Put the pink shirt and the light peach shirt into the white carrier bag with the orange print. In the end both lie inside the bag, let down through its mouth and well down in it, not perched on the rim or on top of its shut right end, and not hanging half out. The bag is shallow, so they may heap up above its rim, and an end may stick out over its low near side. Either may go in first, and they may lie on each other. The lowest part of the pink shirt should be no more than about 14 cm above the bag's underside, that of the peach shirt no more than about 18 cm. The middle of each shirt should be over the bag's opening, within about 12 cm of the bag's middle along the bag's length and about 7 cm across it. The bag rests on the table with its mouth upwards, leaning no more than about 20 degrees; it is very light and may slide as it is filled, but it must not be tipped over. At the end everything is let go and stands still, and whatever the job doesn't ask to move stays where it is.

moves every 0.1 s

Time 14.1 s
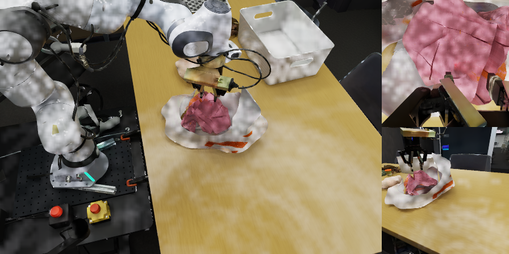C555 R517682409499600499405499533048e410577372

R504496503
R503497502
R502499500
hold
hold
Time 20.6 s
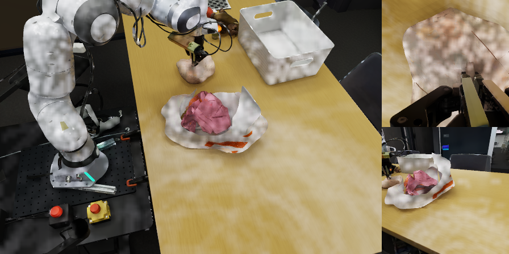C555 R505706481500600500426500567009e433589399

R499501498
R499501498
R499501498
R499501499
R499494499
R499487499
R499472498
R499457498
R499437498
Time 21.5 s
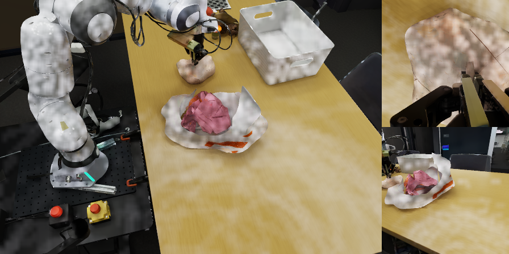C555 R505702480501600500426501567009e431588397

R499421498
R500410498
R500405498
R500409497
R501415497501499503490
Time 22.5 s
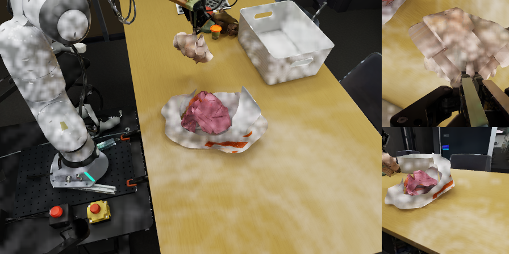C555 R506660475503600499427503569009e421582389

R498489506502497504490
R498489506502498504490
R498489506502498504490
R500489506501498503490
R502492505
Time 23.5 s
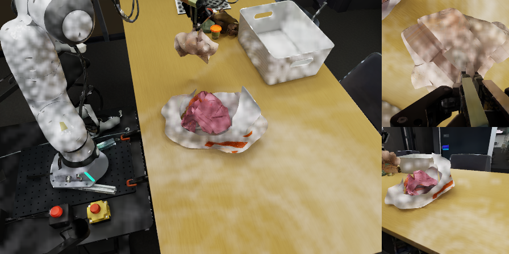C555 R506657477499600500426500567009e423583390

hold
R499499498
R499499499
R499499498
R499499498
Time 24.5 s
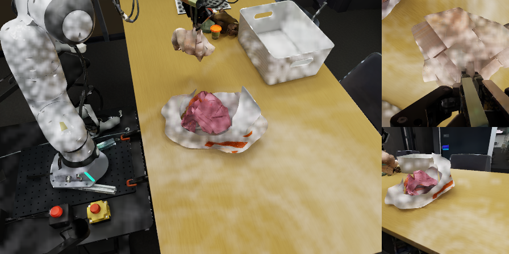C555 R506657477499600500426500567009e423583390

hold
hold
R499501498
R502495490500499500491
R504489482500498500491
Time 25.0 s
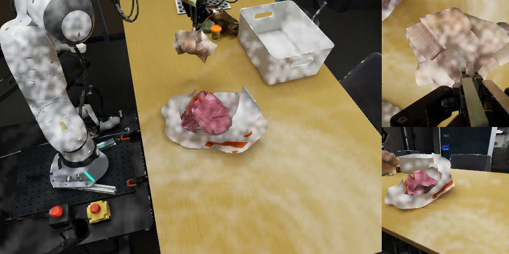C555 R506656476499600500426500567009e423583390

R508477462500495499490
R512468445500491499490
R515464428501488500491
R516464418501485500491
R516471414501483500491
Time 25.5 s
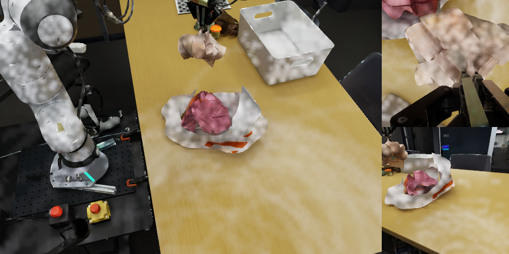C555 R513644454501600498419502559009e417579382

R515477414502482501491
R514487415502482501491
R515494416502481501491
R515508418502482501491
R515520420502482501491
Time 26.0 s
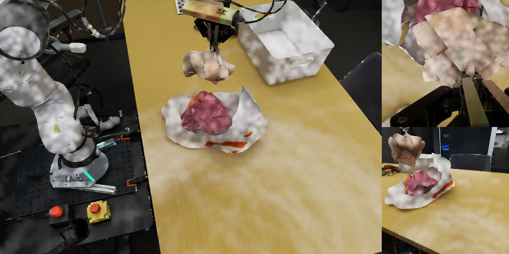C555 R520639420500600498409501542009e411577373

R513540435502484501491
R513555449502486499491
R510565470502489498491
R507569484502492498491
R505564494502494498491
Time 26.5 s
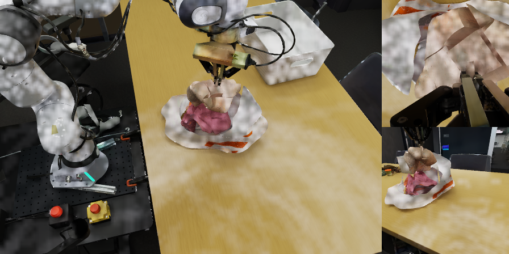C555 R523656402498600499405498531009e409577370

R505559498502496498491
R505553501501497498491
R506550502501497498491
R507542503501497498491
R508536503501498498491
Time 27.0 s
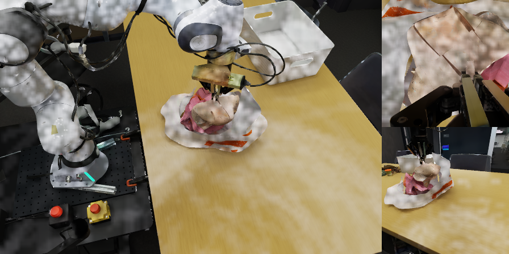C555 R522673401498600499405498530009e411577371

R508524503501498498491
R509515503502498498491
R509508503502498497539
R510504503502498497539
R509501503502498497537
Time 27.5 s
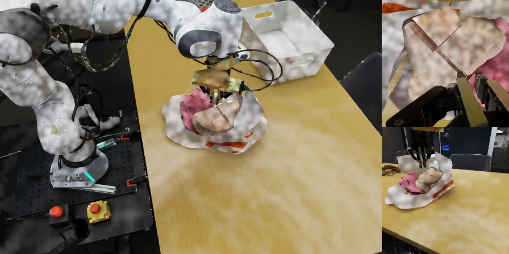C555 R522678401498600499404499529023e412577371

R509499503502498498529
R507496502501499499520
R506492502501499499512
R506492502
R506493502
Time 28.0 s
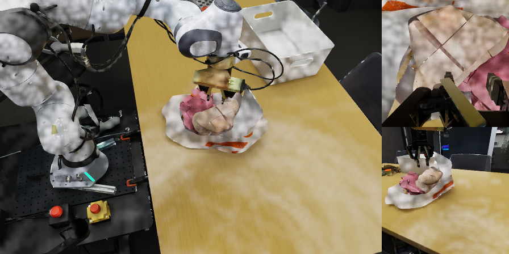C555 R523677401499600499404500529047e412577371

R504495502
R504496502
R503496502
R503496502
R503497501
R502498501
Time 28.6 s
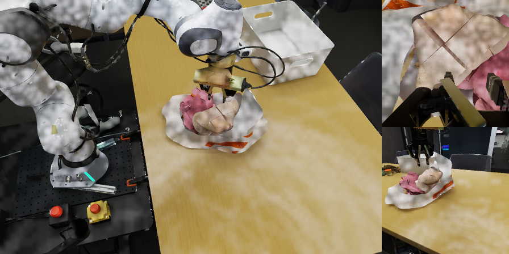C555 R524676402500600499404500529047e412577371

hold
hold
R499501502
R500501502
hold
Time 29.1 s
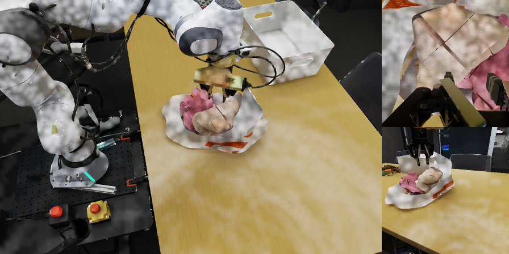C555 R524675402500600500404500528047e412577371

hold
hold
R501502500
hold
hold
R500491500500500500540
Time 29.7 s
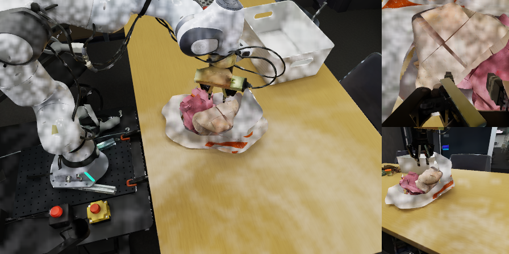C555 R524676402499600500404500528049e412578371

R500481500500500500540
R497462499500500499536
R494446498501500499528
R485430496501500499519
R477421494501500499511
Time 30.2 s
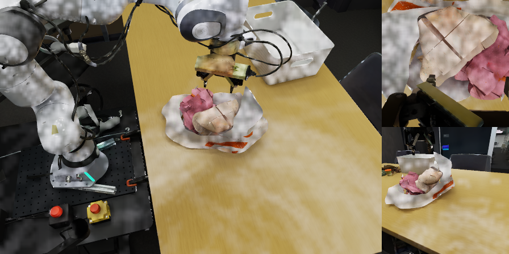C555 R524664402499600500404499528084e411577370

R471425493
R467433492
R470451493
R474465493
R483481495
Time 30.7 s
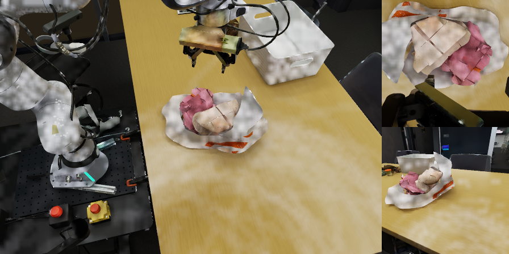C555 R514639399499600502404499527087e400577366

R490492497
R495498498
R496501499
R497501499
R497501499
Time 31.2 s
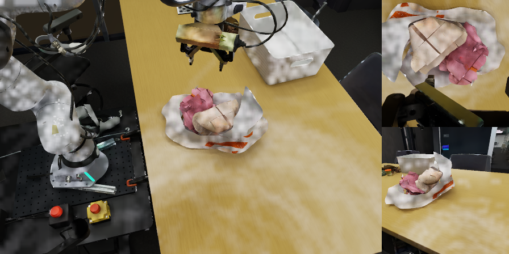C555 R512638399499600502404499527087e398577365

R497501498
R498501497
R498501496
R498501496
R498500497
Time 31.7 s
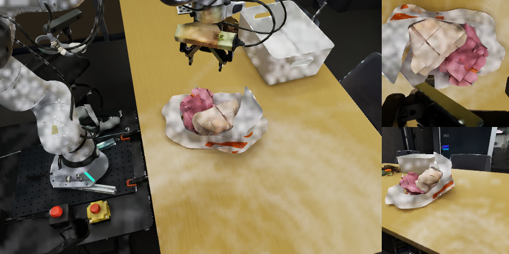C555 R512638399499600500404499528087e398577365

R499500498
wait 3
R502501501
R502500501
R502500501
R503500501
R503500500
R503500500
R503500500
R502500501
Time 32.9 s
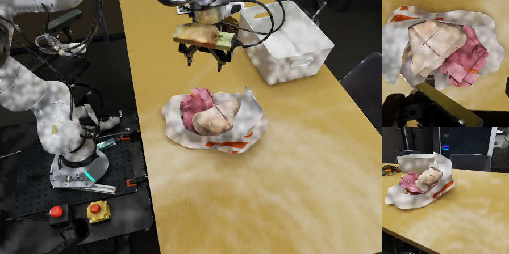C555 R511638399500600500404500528087e397577365

hold
hold
hold
hold
hold
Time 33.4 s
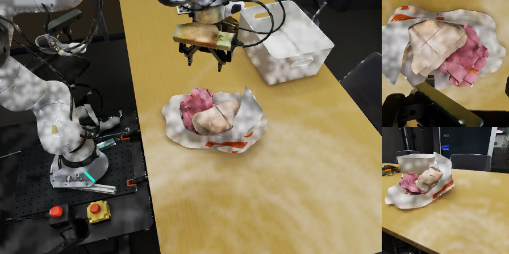C555 R512638399500600500404500528087e397577365

done
